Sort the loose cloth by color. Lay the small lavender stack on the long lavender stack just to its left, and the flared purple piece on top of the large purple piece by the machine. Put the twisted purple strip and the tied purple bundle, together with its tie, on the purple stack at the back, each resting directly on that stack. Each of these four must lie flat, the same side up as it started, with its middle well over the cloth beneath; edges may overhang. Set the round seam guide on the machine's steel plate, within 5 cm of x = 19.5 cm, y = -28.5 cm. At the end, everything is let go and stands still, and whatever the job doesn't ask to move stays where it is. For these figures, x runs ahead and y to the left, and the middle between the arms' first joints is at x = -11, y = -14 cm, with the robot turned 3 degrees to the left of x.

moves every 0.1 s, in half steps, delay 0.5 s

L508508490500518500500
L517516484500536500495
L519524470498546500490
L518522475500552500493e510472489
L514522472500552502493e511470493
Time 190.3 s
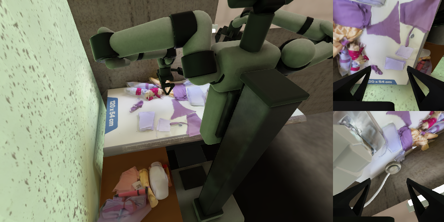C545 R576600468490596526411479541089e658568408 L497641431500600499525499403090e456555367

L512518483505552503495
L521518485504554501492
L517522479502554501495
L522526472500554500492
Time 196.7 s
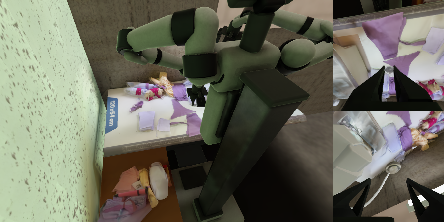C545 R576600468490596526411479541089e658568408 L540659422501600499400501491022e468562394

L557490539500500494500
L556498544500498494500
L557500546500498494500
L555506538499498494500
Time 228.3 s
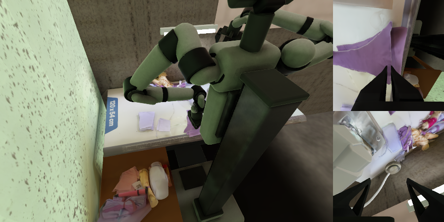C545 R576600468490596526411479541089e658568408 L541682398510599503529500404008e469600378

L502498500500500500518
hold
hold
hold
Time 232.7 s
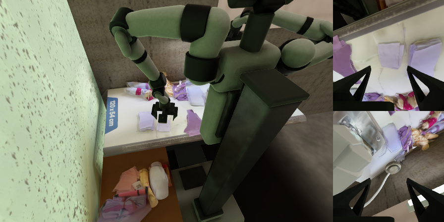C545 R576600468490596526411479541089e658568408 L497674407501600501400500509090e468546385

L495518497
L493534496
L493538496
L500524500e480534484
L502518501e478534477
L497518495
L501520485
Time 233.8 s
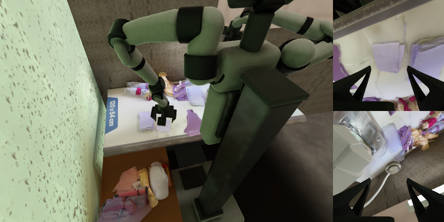C545 R576600468490596526411479541089e658568408 L496681408500600502400500509090e465553384

L501512489
L503510497
L500506500500500500495
L499502502500500500495e496508493
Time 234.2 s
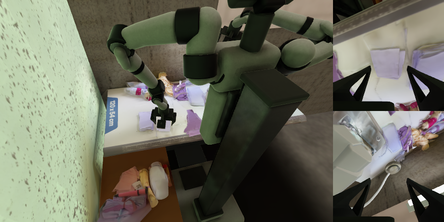C545 R576600468490596526411479541089e658568408 L495684407500600501400499510090e464557383

L499502502500500500495e496506493
L500504500500498500495
L502502500500498500495
L500502498500500500495
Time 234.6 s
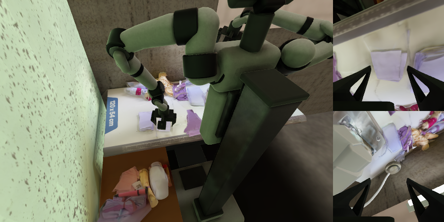C545 R576600468490596526411479541089e658568408 L496685406500600500400500509089e463559381

L500502498500500500495
L500502500500498500495
L500502502500498500495
L500502500500500500495
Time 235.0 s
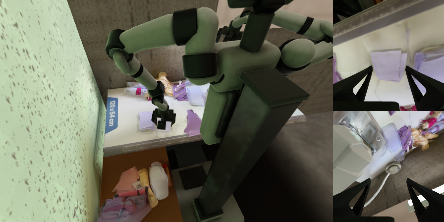C545 R576600468490596526411479541089e658568408 L496686406500600500400500510081e462559381

L500502498500500500495
L498500499500500500495
L500500500500500500495
L500500502500500500495
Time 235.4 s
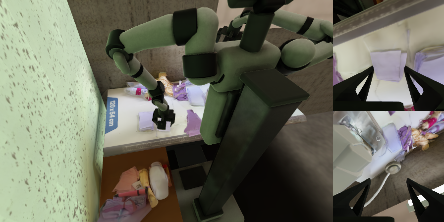C545 R576600468490596526411479541089e658568408 L496686406500600500400500510074e462559381

L500500502500500500508
hold
hold
hold
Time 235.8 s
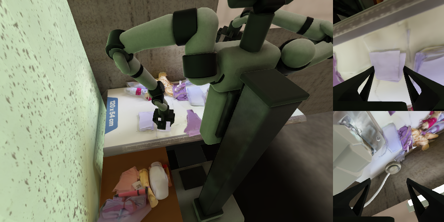C545 R576600468490596526411479541089e658568408 L496686406500600500400500510070e462559381

L496476501
L494452501
L472434513502498500500
L449434517502496500500
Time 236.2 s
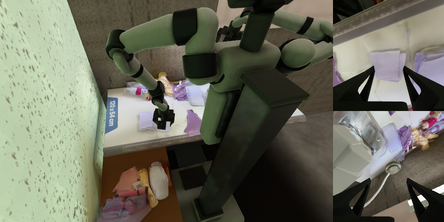C545 R576600468490596526411479541089e658568408 L496686406500600500400500510070e462559380

L434458518500494500500
L431482521500494500500
L440496517e495502487
L453502520501498498500e494508493
L459510510
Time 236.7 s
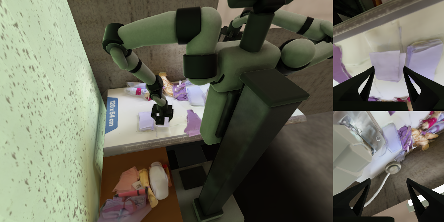C545 R576600468490596526411479541089e658568408 L492677408500600501400500509070e462553377

L463512507500496498500
L475510506
L489506505
L502508508
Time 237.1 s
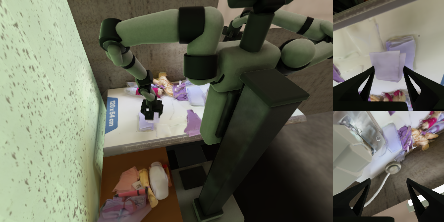C545 R576600468490596526411479541089e658568408 L479673412499600501400499506070e461550374

L508514506
L505516505
L506512507
L506510507
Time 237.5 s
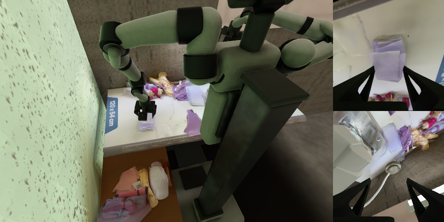C545 R576600468490596526411479541089e658568408 L470676412499600500400499502070e461552374

L506508509
L504508507
L504508507
L506506507
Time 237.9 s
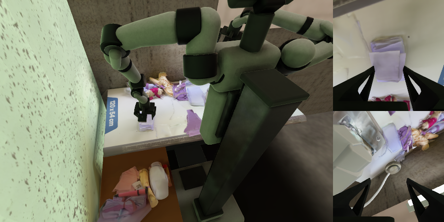C545 R576600468490596526411479541089e658568408 L470679411500600499400500503070e461553375

L508502506502502500515
L506498509502500500515
L504496507502500500509
L506496507
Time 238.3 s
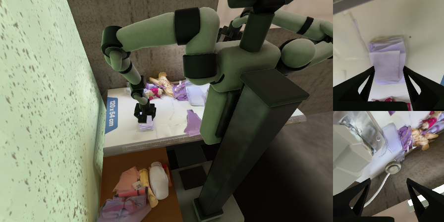C545 R576600468490596526411479541089e658568408 L470681411500600499400500503070e461555376

L504496507
L501498506
L503498503
hold
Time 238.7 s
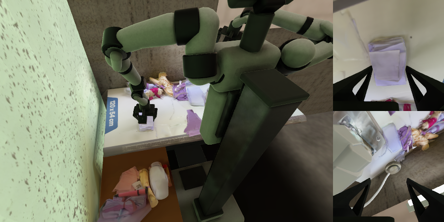C545 R576600468490596526411479541089e658568408 L470682411499600499400500503083e461556377

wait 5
L500476500
L500452500
L491424496
L481408490
L473406476
L469410468
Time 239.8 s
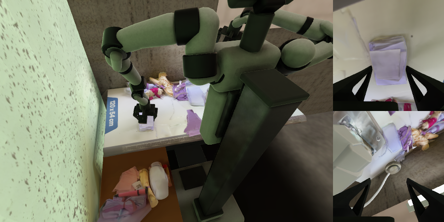C545 R576600468490596526411479541089e658568408 L471681412500600500400500503084e461555376

L467426467
L472442472
L485470483
L495492489
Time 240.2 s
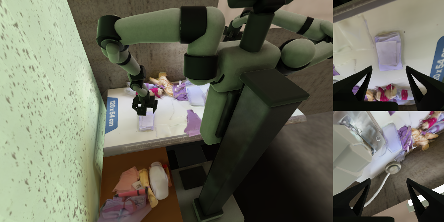C545 R576600468490596526411479541089e658568408 L470666413500600501400500504084e462545369

L500500492
L502502491
L502502491
L502502491
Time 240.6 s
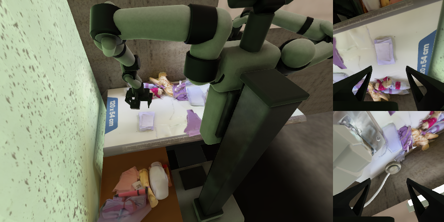C545 R576600468490596526411479541089e658568408 L465652409499600502400499503084e464537359

L500502494
hold
hold
hold
hold
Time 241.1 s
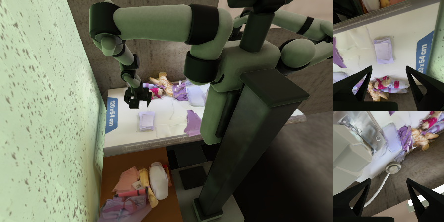C545 R576600468490596526411479541089e658568408 L464651408499600502400499503084e464536357

hold
hold
hold
hold
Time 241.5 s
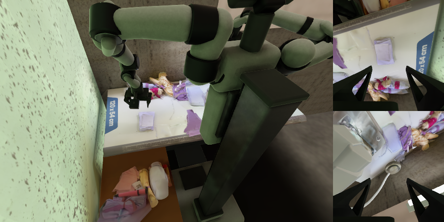C545 R576600468490596526411479541089e658568408 L464651407500600502400500503084e464536357

hold
hold
hold
hold
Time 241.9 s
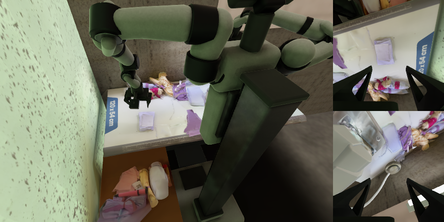C545 R576600468490596526411479541089e658568408 L464651407500600502400500503084e464536357

hold
hold
hold
hold
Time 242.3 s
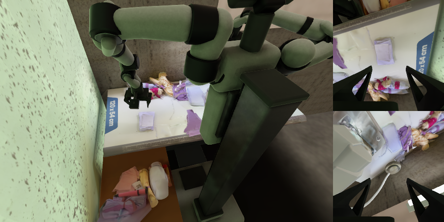C545 R576600468490596526411479541089e658568408 L464651407500600502400500503084e464536357

done
